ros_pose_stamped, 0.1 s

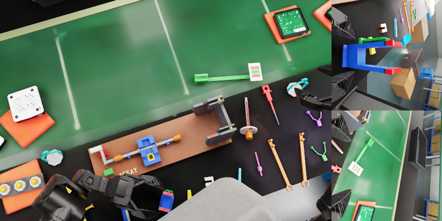R 377 -444 242, 76 32 -57, 37 -93 -4, 92. L 201 36 35, -47 -73 -50, -84 54 0, 67. Camera 153 38 1142, 28 -9 -96, -32 -95 0
right_pose: {position: {x: 0.3770, y: -0.4439, z: 0.2423}, orientation: {x: -0.871, y: -0.156, z: -0.454, w: 0.102}}
right_gripper: {position: 0.0924}
left_pose: {position: {x: 0.2014, y: 0.0360, z: 0.0353}, orientation: {x: 0.415, y: -0.759, z: 0.240, w: 0.440}}
left_gripper: {position: 0.0670}

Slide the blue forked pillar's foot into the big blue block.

left_pose: {position: {x: 0.1972, y: 0.0328, z: 0.0314}, orientation: {x: 0.415, y: -0.760, z: 0.238, w: 0.441}}
left_gripper: {position: 0.0673}
